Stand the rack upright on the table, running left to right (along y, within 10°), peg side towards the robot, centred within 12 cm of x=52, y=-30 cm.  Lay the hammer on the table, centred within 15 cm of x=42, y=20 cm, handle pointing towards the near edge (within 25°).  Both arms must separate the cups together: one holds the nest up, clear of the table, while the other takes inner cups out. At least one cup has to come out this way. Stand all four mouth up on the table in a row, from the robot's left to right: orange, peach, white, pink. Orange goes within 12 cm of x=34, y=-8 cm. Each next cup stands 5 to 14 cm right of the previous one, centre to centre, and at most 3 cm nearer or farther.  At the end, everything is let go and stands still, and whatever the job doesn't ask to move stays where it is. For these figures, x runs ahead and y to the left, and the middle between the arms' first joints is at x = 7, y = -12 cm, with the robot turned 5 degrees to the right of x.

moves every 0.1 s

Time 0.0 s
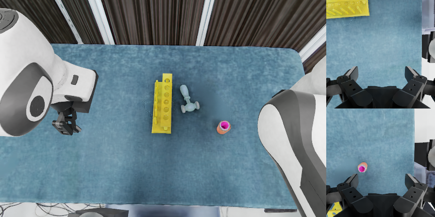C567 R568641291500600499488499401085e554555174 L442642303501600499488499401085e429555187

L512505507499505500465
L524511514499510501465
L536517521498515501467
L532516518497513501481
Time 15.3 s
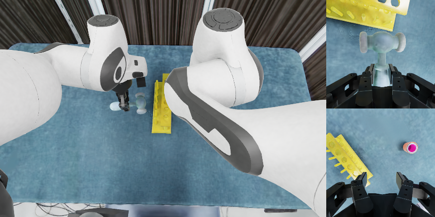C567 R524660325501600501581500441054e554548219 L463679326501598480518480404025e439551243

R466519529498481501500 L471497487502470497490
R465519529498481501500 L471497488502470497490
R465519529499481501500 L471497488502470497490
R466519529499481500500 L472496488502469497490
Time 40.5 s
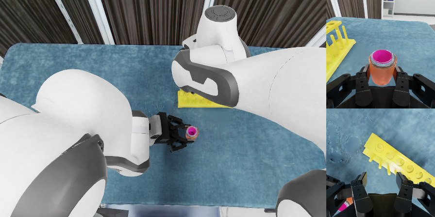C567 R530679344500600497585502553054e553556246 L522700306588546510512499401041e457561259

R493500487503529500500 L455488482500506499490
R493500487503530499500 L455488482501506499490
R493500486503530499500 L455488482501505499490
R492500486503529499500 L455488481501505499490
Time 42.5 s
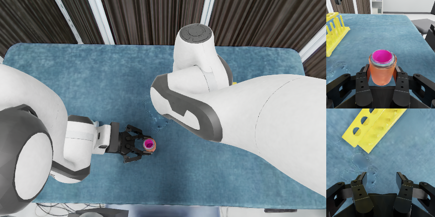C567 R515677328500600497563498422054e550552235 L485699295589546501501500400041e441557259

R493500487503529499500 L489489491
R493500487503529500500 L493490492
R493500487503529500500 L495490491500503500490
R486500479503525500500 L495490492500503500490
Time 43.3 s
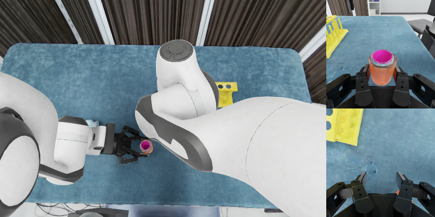C567 R504677316500600497523497403054e549550228 L483697293589545499499501400041e439555256

R472500458503514500500
R481500469503510500500
R481501470503510500500 L500504500
R480501469503511500500 L500504500
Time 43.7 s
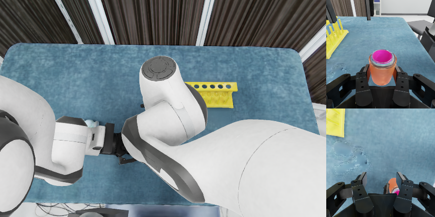C567 R496676306501600497513497401054e548549223 L483696293589545499499500400041e438555255

R477502467503512501500 L500504500
R480502471503510501500 L500504500
R482506477503508500500 L500504500
R485510485504507500500 L501503500
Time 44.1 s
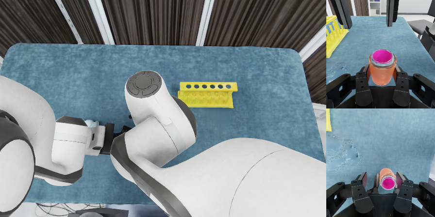C567 R489677297500600497506497400054e548549220 L482696293589545500500500400041e438555255

R487513490503506500500 L501503500
R488514492503505500500 L501503500
R489514494503504500500 L501503500
R489515496502503500500 L501503500
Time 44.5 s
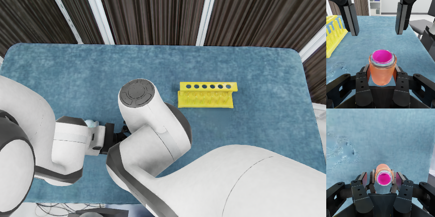C567 R486678294500600498502498400054e547549220 L482696293589545500500500400041e438555255

R490515497502503500500 L501503500
R491515498502503500500 L501503500
R491514498502503500500 L501502500
R490514498502502500500 L501502501
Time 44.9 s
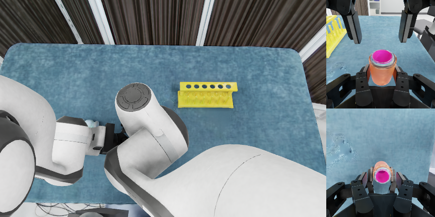C567 R484680293500600498500498400054e546549221 L483696292589545499499500400041e438555255

R492512499503502500500 L500502501
R494510501503502500500 L500502502
R496508502503502499500 L500501502
R498508502
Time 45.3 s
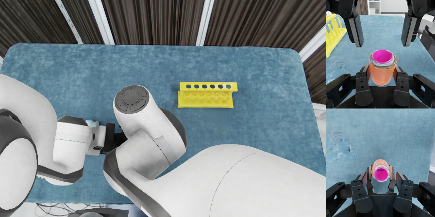C567 R482681293499600498499498400054e546550222 L482697293589546499499499400041e438555255

R498508502
R498508502
R498507501
R499506501
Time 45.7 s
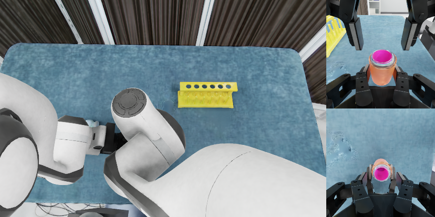C567 R482683293500600500499500400054e545550223 L483697293589546499499499400041e438555256

R500503501
hold
R502499501
R502498501
R502498501
R502498501
R502498501
R502498501
R502498501
R501498500
hold
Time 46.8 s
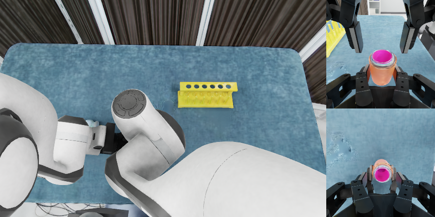C567 R482683293500600500498500400054e545550224 L483697293589546499499499400041e438555256

hold
hold
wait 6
R501504499
R499507500
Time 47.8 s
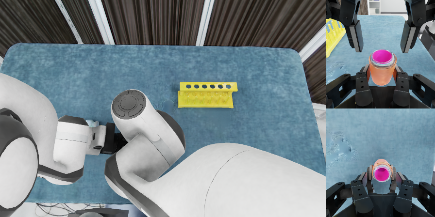C567 R482683293500600500498500400054e545550223 L483697293589546499499499400041e438555256

R498509500
R497509501
R496511502
R496513502
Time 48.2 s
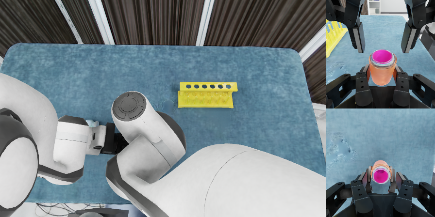C567 R482684292501600501499501400054e545550223 L483697293589546499499499400041e438555256

R496514502
R496513502
R495511503
R495510503
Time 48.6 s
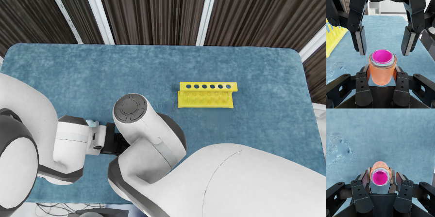C567 R483685292501600501499501400054e544550224 L483697293589546499499499400041e438555256

R494509503
R495508503
R496505503
R496502503
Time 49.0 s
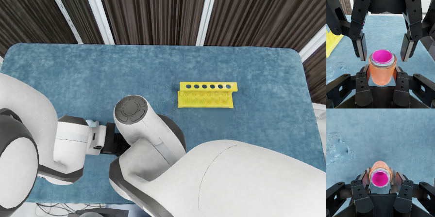C567 R482688292500600500498500400054e544551226 L483697293589546499499499400041e438555256

R497499503
R497497503
R498497502
hold
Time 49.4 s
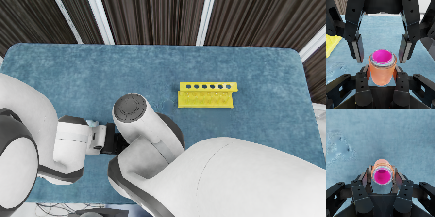C567 R481687293500600501498501400054e543551227 L483697293589546499499499400041e438555256

hold
R502500498
R502500498
R502500498
R501500499
hold
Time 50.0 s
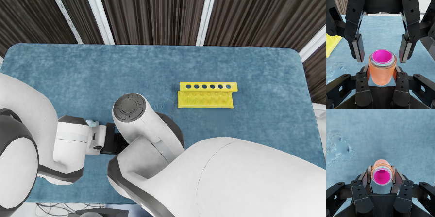C567 R481687293500600500498500400054e543551227 L483697293589546499499499400041e438555256

hold
hold
R500500500500499500472
R500500500500499500472
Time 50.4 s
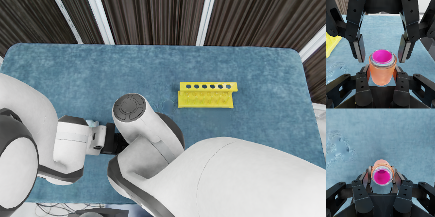C567 R481687293500600500499500400045e543551227 L482697293589546499499499400041e438555256

R500500500500500500474
R501500500500500501489
R501501500500500501489
R501501500500500501489
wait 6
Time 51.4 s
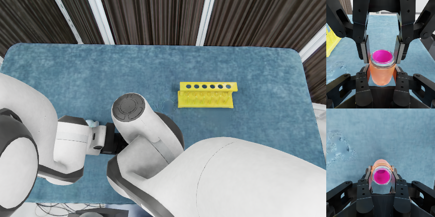C567 R481687293500600500499500400037e543551227 L483697293589546499499499400041e438555256

hold
hold
hold
R502491499
R502482498
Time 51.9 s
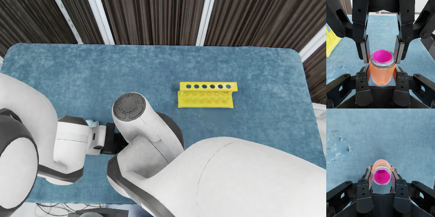C567 R481687293500600500498500400037e544551226 L483697293589546499499499400041e438555255

R503473497
R503464496
R501457495 L498503498
R501453495 L497505498
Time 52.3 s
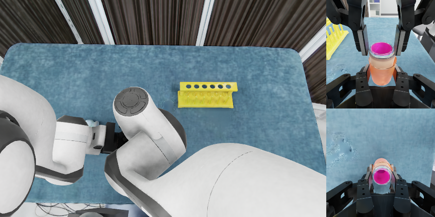C567 R482681293499600500498500400037e546550222 L483695293590544499499500400041e438555255

R500452495 L497506499
R499452495 L497506499
R511463495 L497506499
R524473494 L497506500
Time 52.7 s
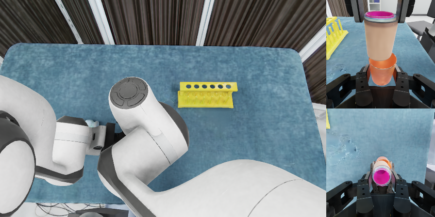C567 R483670294499600501498501400037e549548214 L483696292590544499499499400041e438555255

R535492493 L497505501
R543507491 L497504502
R546517489 L498504502
R533513490 L499503502
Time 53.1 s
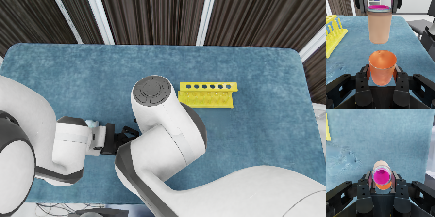C567 R495673293500600499498499400037e551548211 L483696292589545499499499400041e438555255

R526518491 L499509502
R521522492 L499515502
R519524493 L500518502
R514532494 L501523503
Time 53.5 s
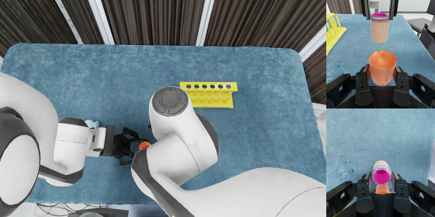C567 R502680292500600500498500400037e552548212 L482699291589546498498500400041e439556257

R508538496 L502525505
R503535498 L504522507
R500534499 L506519508500498498490
R498530500 L508515508500498497490
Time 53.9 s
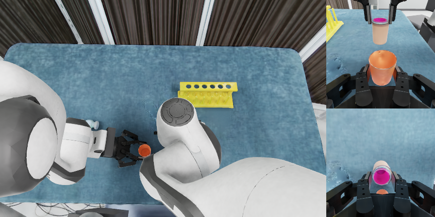C567 R504690291499600500497500400037e549549218 L481705291588548497497499400041e441560263

R498526501 L508511508500498497490
R498522501 L508509508500497497490
R498518501 L508507509501497497490
R498514501 L508506509501497497490
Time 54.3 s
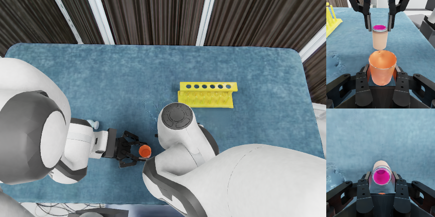C567 R504697291499600499499499400037e547550226 L481707291588548496496499400041e442562266

R497511501 L508506508501497497490
R497510501 L508506508500497497490
R497509501 L508507508500497497490
R497509501 L507507508500497497490
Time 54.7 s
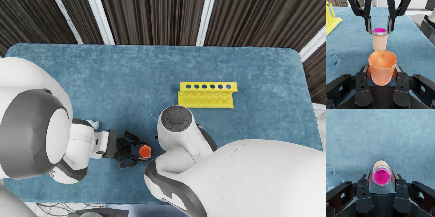C567 R504700291499600499499499400037e546551229 L481709290588548496496499400041e442563268

R498508501 L507507509501497497490
R498506502 L507505509501497497490
R498503502 L508504508501497497490
R498501502 L508502508500497497490
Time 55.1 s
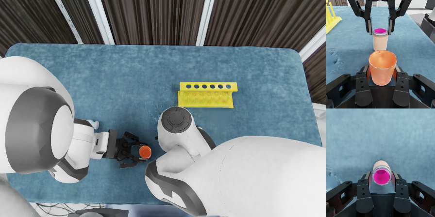C567 R504702291499600499499499400037e546551230 L481710291588548496496499400041e443564269

R498501502 L508501508500497497490
R498501502 L508501509500497497490
R498501502 L508501509500497497490
R498501502 L506501507500498498490
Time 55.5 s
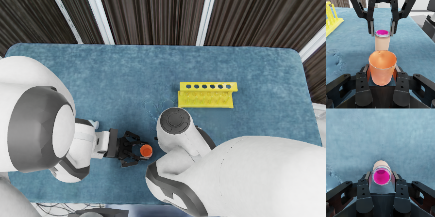C567 R504702291500600500499500400037e546551230 L482710292589546498498499400041e443564270

R498501502 L504502504
R498500502 L502501502
R498500501
R498501501
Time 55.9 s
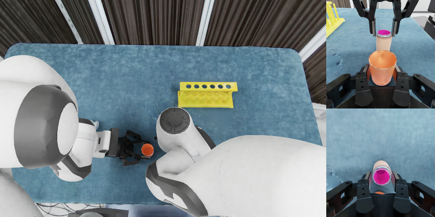C567 R504702291500600500499500400037e546551231 L483711293589546498498499400041e443566271

hold
hold
hold
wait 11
R500500499499500500514 L500499499501500500534
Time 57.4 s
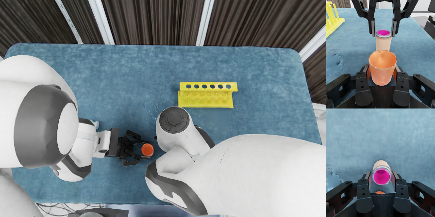C567 R504702292500600500499500400037e545552231 L483711293589546498498499400041e443566271

R500500499499500500512 L500499499501500500534
R500500499499500500512 L500499499500499500534
L500499499500499500527
L500499499500499500515
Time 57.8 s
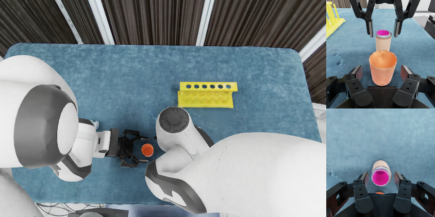C567 R504703291500600500499500400049e545552232 L483711293589546499499500400073e443565271

R500497500
R500497499
R500497499
R500497498
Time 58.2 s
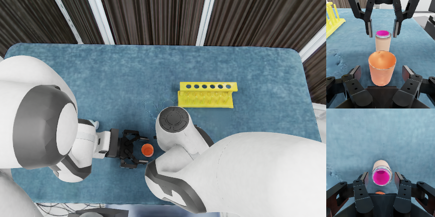C567 R504703292500600500499500400049e545552232 L483710293589545499499500400075e443565271

R500497498
R501497498
R501497499
R501497499
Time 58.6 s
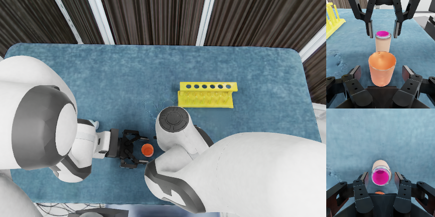C567 R504703291499600499499499400049e545552232 L483710293589545499499500400075e443565271

R501490500501500501500 L487494500
R501483500501500503500 L475488501
R501483499501500511500 L465481500
R501486498501499518500 L459474499
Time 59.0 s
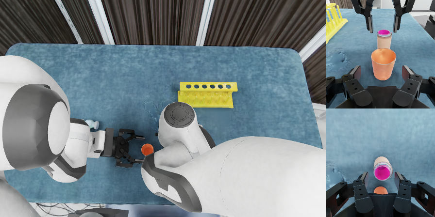C567 R502699292492600498498498400049e546551229 L477708293589546501500501400075e440563269

R504491496502499520500 L464464498
R507496496503499519500 L471455497
R509498497504500515500 L479454496497502499500
R510500498504500512500 L486455496497502499500
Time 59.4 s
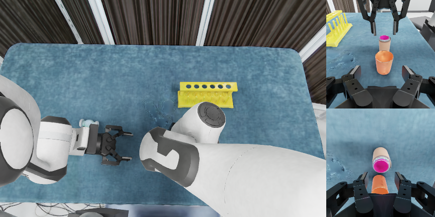C567 R501697292470595498500498400049e547550226 L468698294589546501500502400075e434557259

R510500499503501509500 L489460495497502499500
R510500498502501507500 L491467494497501500500
R509500498501501506500 L491474494497501501500
R509500498500501504500 L492480494497502501500
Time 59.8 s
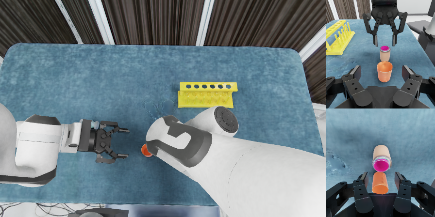C567 R501696292461592500500500400049e547550226 L467688294590544502501503400075e430552247

R509500499500501503500 L491485494496502502500
R509500499500501503500 L491488494496502502500
R509500500 L491491495496502503500
R510499500501501509500 L491494495496501503500
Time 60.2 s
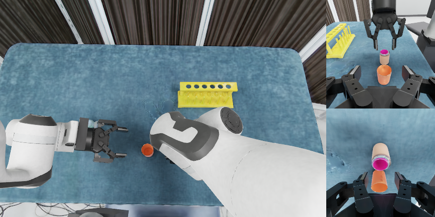C567 R501696291456590499500499400049e548550226 L467684294590543501500503400075e428550242

R510498501501501516500 L492497495497501503500
R512502502501501520500 L492500495497501503500
R515506504500502520500 L492501495496502503500
R515509503500502513500 L492502495496502503500
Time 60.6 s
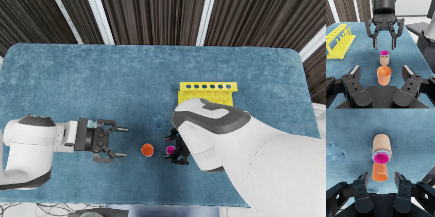C567 R500693292437578501500501400049e550550227 L467683294590543501500502400075e428550240

R514513500499502505500 L492502496496502503500
R511514497 L493501498497501502500
R508513495497501498500 L495500500
R508512496497501498500 L498499501
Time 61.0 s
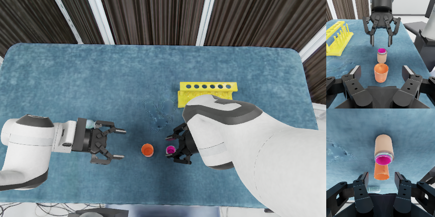C567 R501694292434575502499502400049e551550229 L465684292589545500500500400075e428550239

R508512496498501497500 L499499502
R508512496498501497500
R508510498498501498500
R507507499
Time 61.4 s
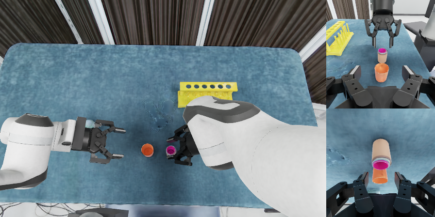C567 R503696291435576501498500400049e550551230 L465683293589545499500500400075e428550239

R504503500
R502500501
R500498501
R499498501
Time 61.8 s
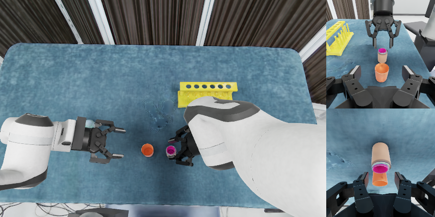C567 R503697291435576501498499400049e550551231 L465683293589545499500500400075e428550239

R499498501
R500497501
R500497501
R500497501
R500498501
R500498501
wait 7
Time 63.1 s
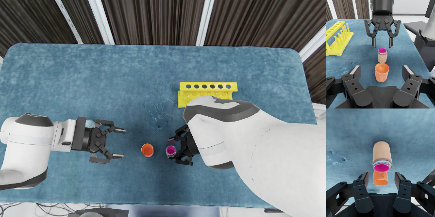C567 R503697292435576501499500400049e550551231 L465683293589545499500500400075e428550239

R501500499500500500460
R501500499500500500460
R501500499500500500460
R501500499500500500469
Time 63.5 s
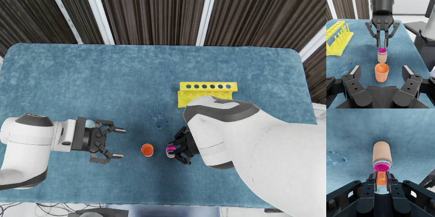C567 R503697292435576501499500400011e550551231 L465683293589545499500500400075e428550239

R501500499500500500484
R501500499500500500494
hold
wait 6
R500502500
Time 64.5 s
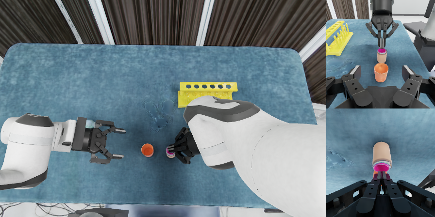C567 R503697292435576501499500400001e550551231 L465684293589545499499499400075e428550239

R499504501
R500506501
R500508501
R500508501
R499507501
R499507501
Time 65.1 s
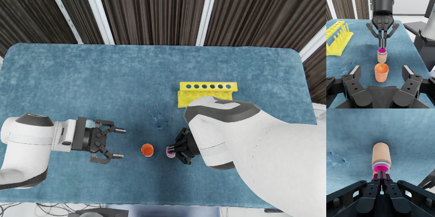C567 R504697291436576501499500400001e550551231 L465683293589545499499499400075e428550239

R499507502
R499507502
R499506502
R498504503
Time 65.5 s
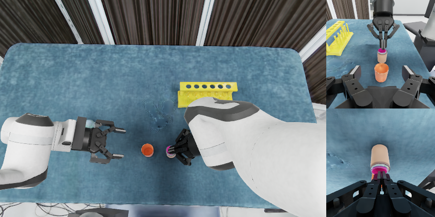C567 R504699291436577500499500400001e550551232 L465684293589545499499499400075e428550239

R498502504
R498500506
R498499506
R498499504
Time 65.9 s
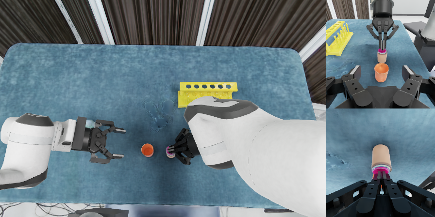C567 R504699292435576501499500400001e550552233 L465684293589545499499499400075e428550239

R499500502
hold
hold
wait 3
R500500499500500500514
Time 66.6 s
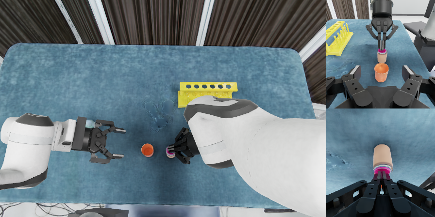C567 R504699292435576501499500400001e550552234 L465684293589545499499499400075e428550239

R500500499500500500513
R500500499500500499513
hold
hold
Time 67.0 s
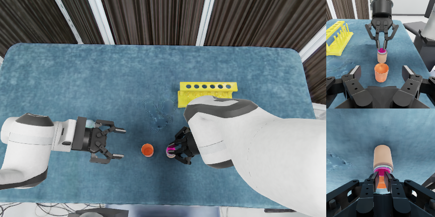C567 R504699292436576501498500400014e550552233 L465684293589545499499499400075e428550239

R499499498
R499499498
R499499498
R499499498
hold
R500491497
R501484496
R502476495
R503469494
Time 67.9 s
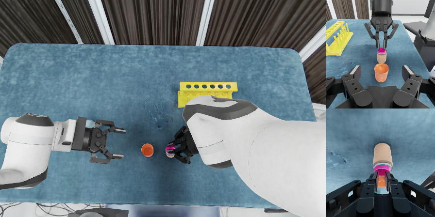C567 R503697293436577501498500400014e550551231 L465684293589545499499499400075e428550239

R504464492
R504462490
R504459488
R504457488
